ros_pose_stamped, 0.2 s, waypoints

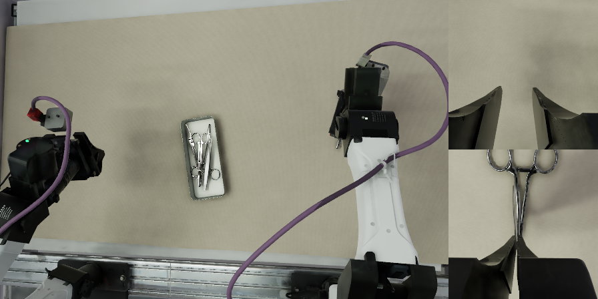R 376 -325 52, 24 -7 -97, -26 -96 1, 4. L 319 242 140, 57 3 -82, 5 -100 0, 40. Camera 306 -198 865, 3 18 -98, 0 -98 -18
right_pose: {position: {x: 0.3763, y: -0.3252, z: 0.0519}, orientation: {x: 0.983, y: -0.131, z: 0.124, w: 0.022}}
right_gripper: {position: 0.0043}
left_pose: {position: {x: 0.3190, y: 0.2415, z: 0.1403}, orientation: {x: -0.955, y: -0.026, z: -0.297, w: 0.007}}
left_gripper: {position: 0.0397}

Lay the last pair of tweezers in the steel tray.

right_pose: {position: {x: 0.3814, y: -0.3255, z: 0.0650}, orientation: {x: 0.981, y: -0.136, z: 0.136, w: 0.021}}
right_gripper: {position: 0.0000}
left_gripper: {position: 0.0401}
